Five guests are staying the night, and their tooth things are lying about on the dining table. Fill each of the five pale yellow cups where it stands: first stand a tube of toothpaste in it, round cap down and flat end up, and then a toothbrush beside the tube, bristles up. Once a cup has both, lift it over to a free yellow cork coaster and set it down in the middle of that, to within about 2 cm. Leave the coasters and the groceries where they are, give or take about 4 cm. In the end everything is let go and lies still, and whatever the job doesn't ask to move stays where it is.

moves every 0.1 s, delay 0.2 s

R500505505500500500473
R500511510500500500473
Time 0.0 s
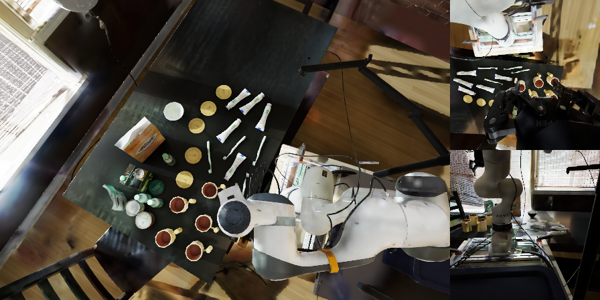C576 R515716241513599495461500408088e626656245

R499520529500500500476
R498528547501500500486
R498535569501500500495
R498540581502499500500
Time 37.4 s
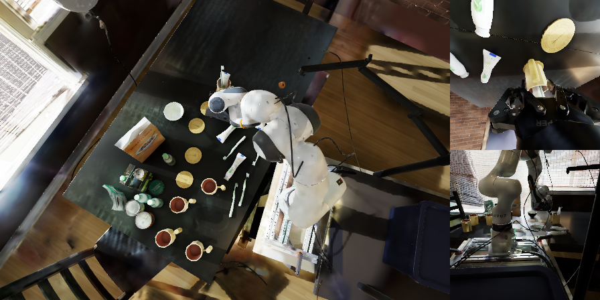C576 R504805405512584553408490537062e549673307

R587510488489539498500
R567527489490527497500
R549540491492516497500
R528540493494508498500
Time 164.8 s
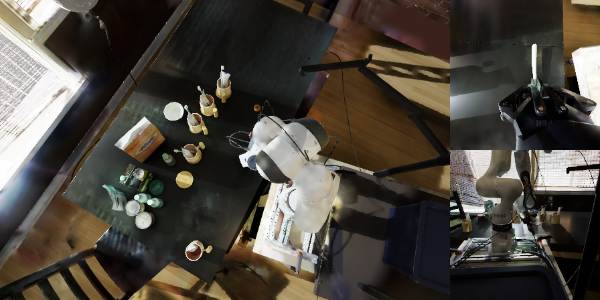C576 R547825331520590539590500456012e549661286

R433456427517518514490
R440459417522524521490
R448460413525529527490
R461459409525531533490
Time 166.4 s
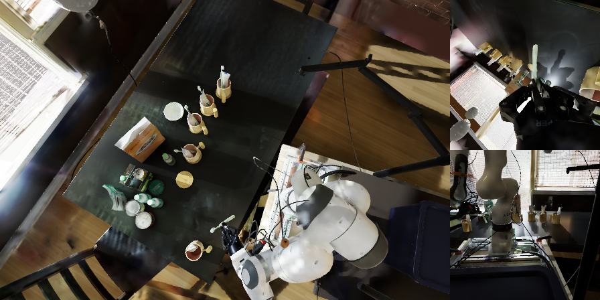C576 R494781225448554567454549426011e568650239

R435489429482498526490
R437498438489499516490
R439505446495499508490
R454513463499500503490e457527476
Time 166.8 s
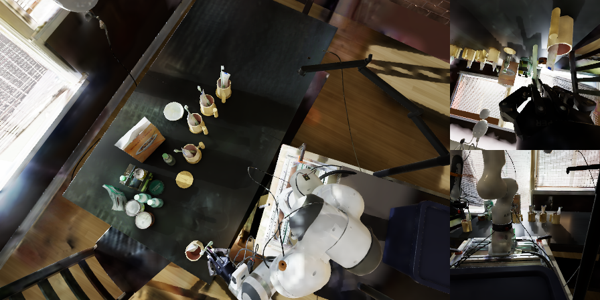C576 R475774202429547553447513417011e564652234

R462516472e461526479
R500500500500500500490
R500500500
R502495501
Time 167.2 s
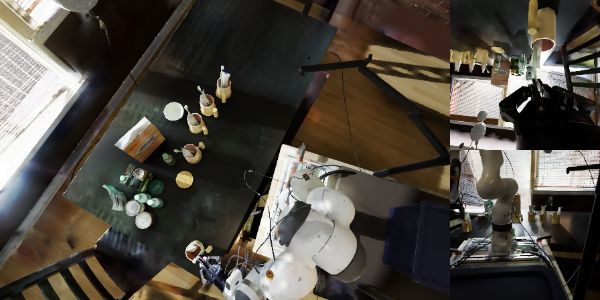C576 R471777198426546550448509415011e559655231

R503496502
R504497503e505497503
R504497503
R504497503
R504497503
R504497503
R504497503
R504497503
R503497503
R503497503
R503497503
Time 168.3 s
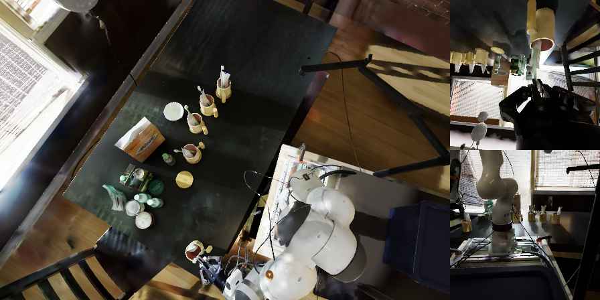C576 R471777197426546550448509415011e559655231

R503498503
R503499502
R502500501
hold
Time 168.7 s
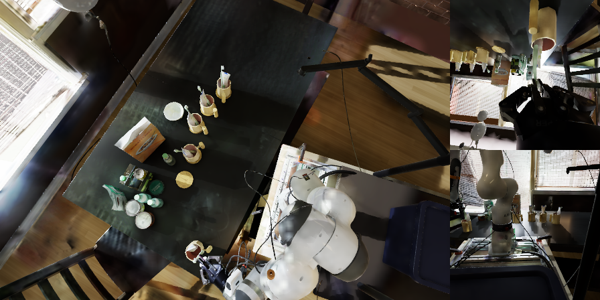C576 R472776198427546550448510415011e559654232

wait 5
R496501498499496500490
R493501496499492500490
R488502493498480499490
R484502491498469498490
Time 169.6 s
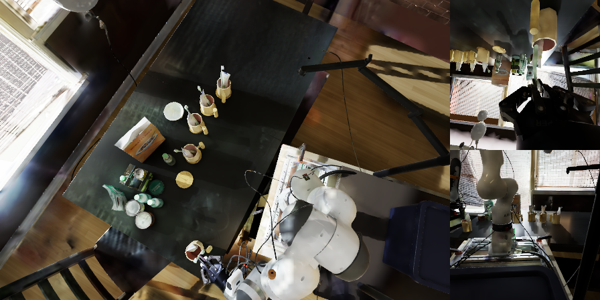C576 R472776198426546549449510415011e560654233

R483503493497466497490
R486502496497468497490
R488503496497479497490
R489505494497488498490
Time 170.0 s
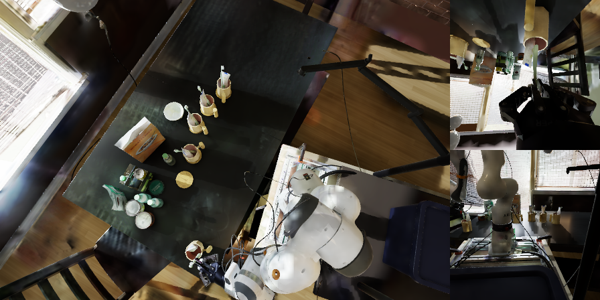C576 R466777194415548524478511403011e562652236

R493505493497494499490
R495506493497497499490
R495506494497498499490
R495506494497498499490
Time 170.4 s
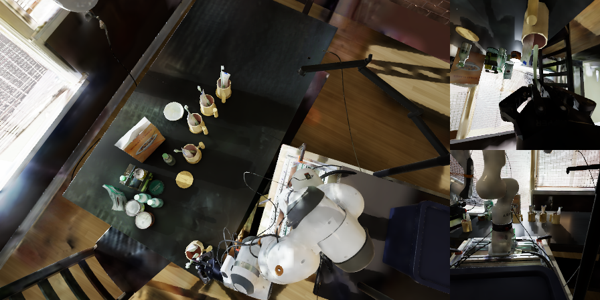C576 R464777194414548517486511402011e563651239

R495506494497498499490
R495506494497498499490
R495506496497499499490
R496506498
R497505499
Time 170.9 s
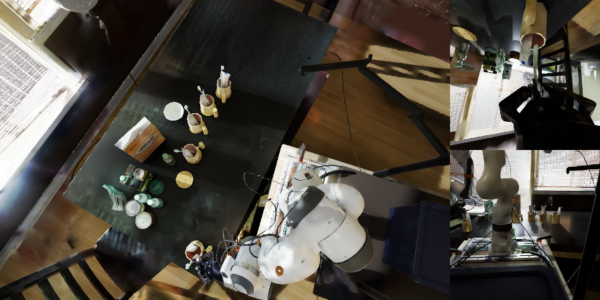C576 R464777193414549515488509401011e562651239

R499504499
R500502498
hold
hold
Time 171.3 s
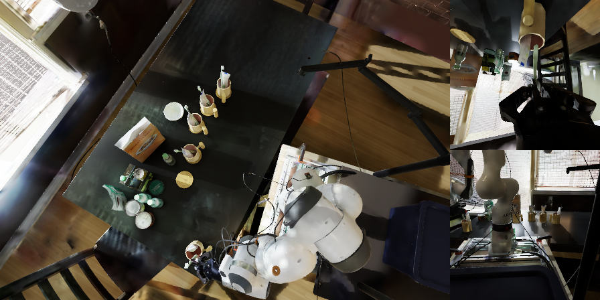C576 R463779193415550515488508401011e561652239

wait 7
R500499501
R500503501
R499508501
R499522501
R499535500
R499548500
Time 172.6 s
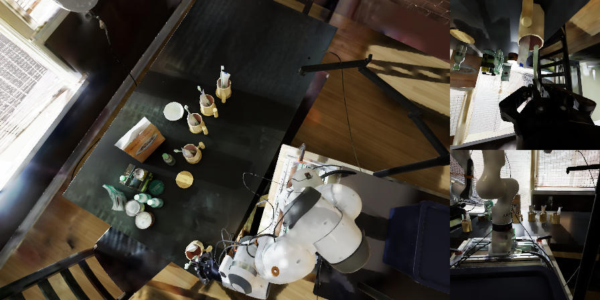C576 R464780192415550514488508401011e559653237

R498557500
R496555498
R496551496
R495538495
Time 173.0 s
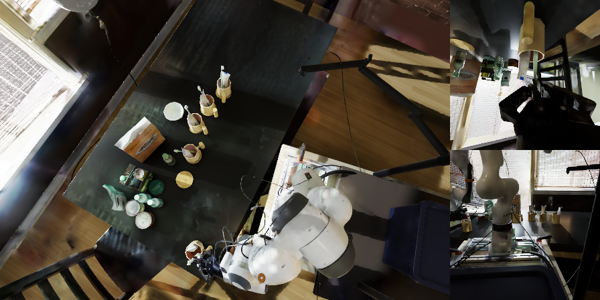C576 R465793193415551514488508401011e552657233

R495526495e474521490
R495514495500499503490e483513495
R496506497
R496503499500500502522
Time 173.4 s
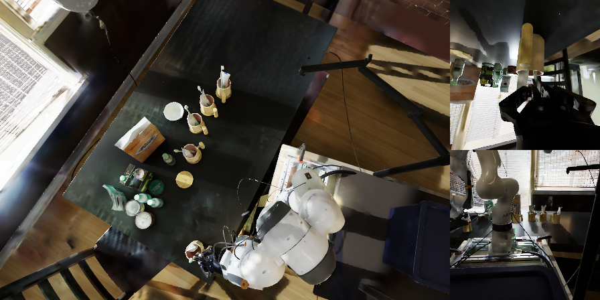C576 R465803192415551514488508401011e544663229

R496501500501500502522
R497501500501500502522
R497501501501500502512
R505500501
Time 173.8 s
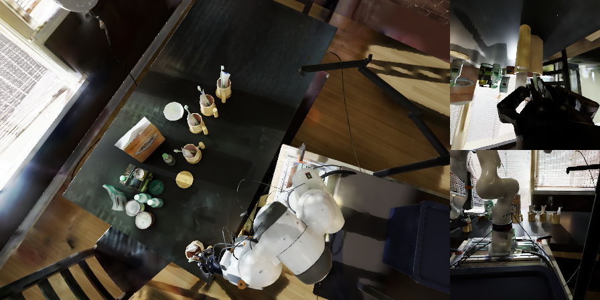C576 R464803192415550514489508401030e543664229

R513497500
R527492499500499498500
R539487501499498496500e522480513
R534486514498494489500e528472529
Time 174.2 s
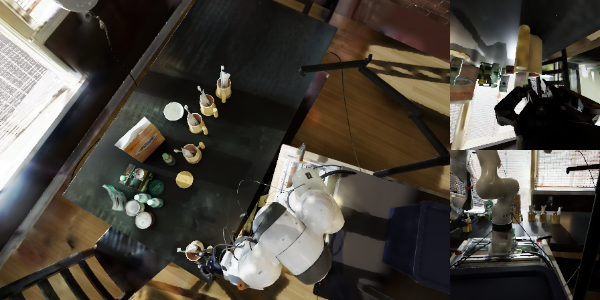C576 R466804190414550513490508401033e543664230

R524484528496491483500
R509489535496488479540
R501494537496486477540
R499501528498488482540
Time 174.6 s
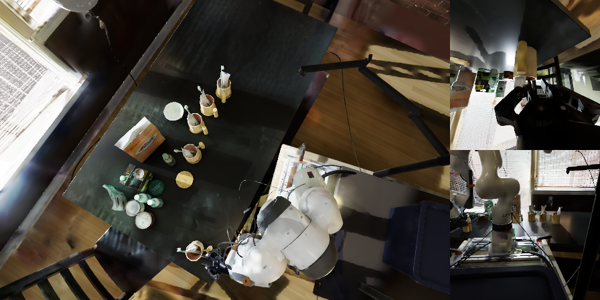C576 R473804192421562503498503400036e546660235

R499507516500490486540
R502506504501493492534
R504504496501495495525
R504503496501496496516
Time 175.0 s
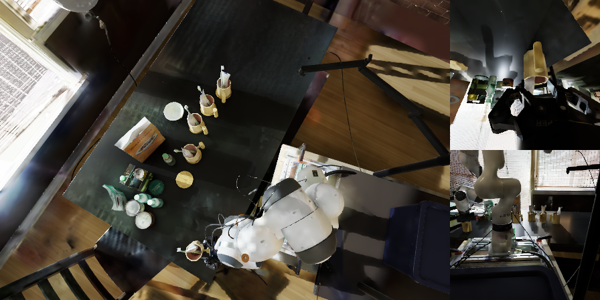C576 R471805200431572495507500400073e547657243

R504503497501497496506e498501503
R503502497501497497500
R503501498501497497500
R502501499501498498500
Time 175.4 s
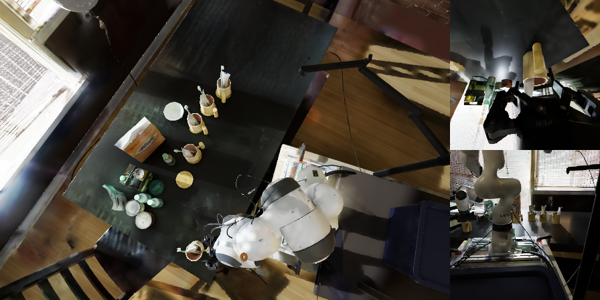C576 R471805199432573494509500400088e546658244

hold
hold
hold
hold
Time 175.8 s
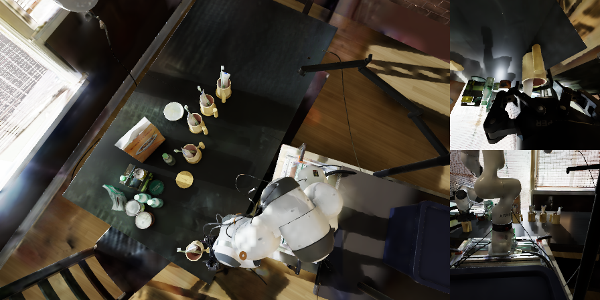C576 R472805199433574493511501401088e546658244

R500513498
R499526496500501499500
R494532496
R488533497
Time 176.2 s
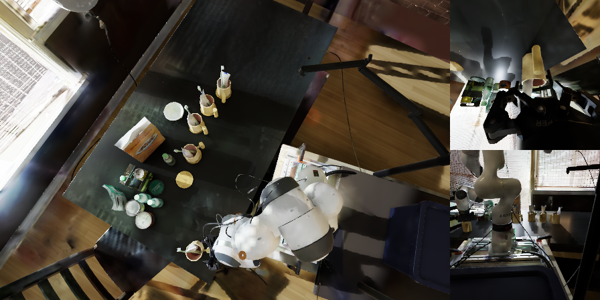C576 R472807198434575493511500401088e543659244

R480524497e468523507
R475515498e473519511
R472507499
R471503499
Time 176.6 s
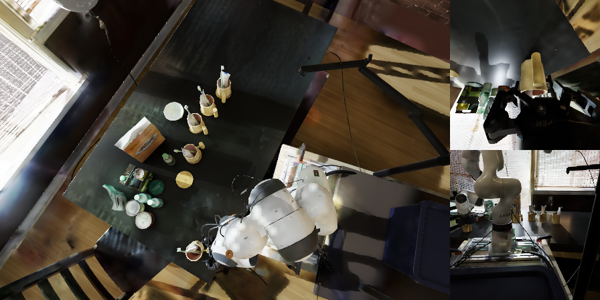C576 R469815197436576493511500401088e537664244

R475501498
R479501496
R485501497e491508507
R489502499e492506508
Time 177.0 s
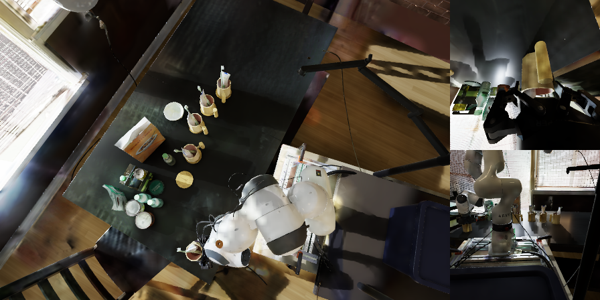C576 R461815197434575494510500400088e532667247

R494502500
R497502501
R499502499500500501460
R500501498500500501460
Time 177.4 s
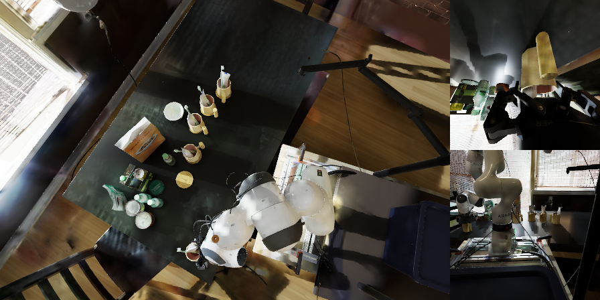C576 R458815197434575494510500400088e530668249

R500501499500500501460
R500501500500500501460
R500501500500500501460
R500501500500500501460
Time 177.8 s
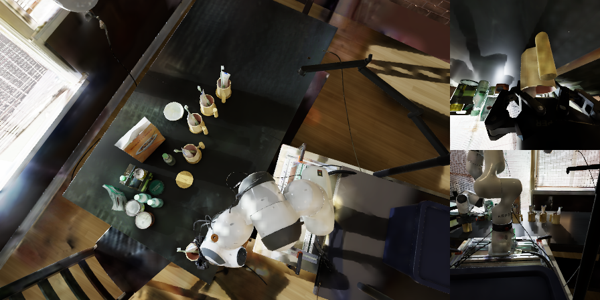C576 R459816197434575493510500401081e530669249

R500493500
R500486500
R499472507
R498458514
R495453538500503501490
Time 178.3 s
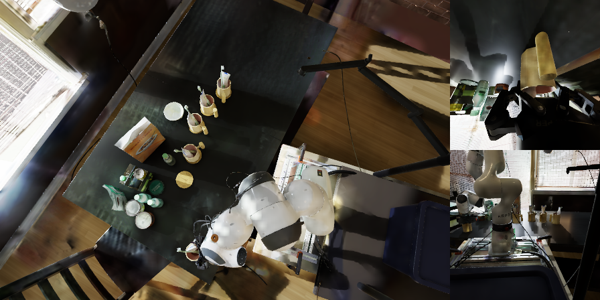C576 R459815197434575493511500401081e531668250

R494452560501506501490
R494459584501515500490
R495467598502522500490e537472523
R497480602501529500490e528480522
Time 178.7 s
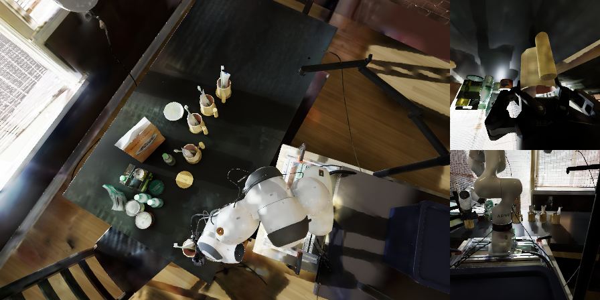C576 R454807209434575496505499400081e536664254

R500490600500533500490
R496494599501535500490
R491495598501535501490
R486490597501535501490
